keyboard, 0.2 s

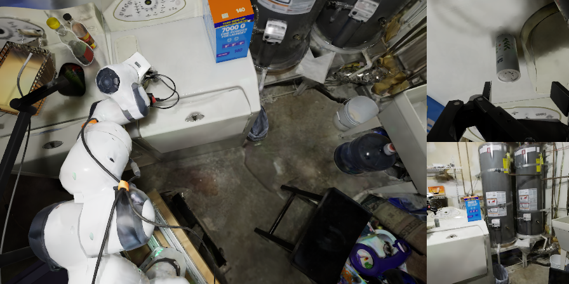R -290 825 499, 0 82 57, -100 -2 3, 69. Camera 973, 0 97 24, 100 0 0

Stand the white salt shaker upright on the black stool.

> a7 f4 s1 k1
